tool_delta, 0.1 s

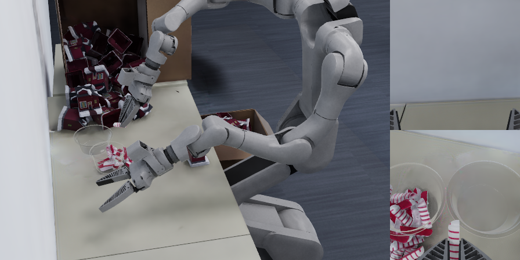R -266 1213 1859, -46 86 -21, -45 -2 89, 10. L -287 1196 1426, -86 47 -19, -20 3 98, 119. Base. Camera 1333, 0 56 83, 100 0 0

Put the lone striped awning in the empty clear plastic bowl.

R522525517498503505495 L500500500500500500500 B500500500
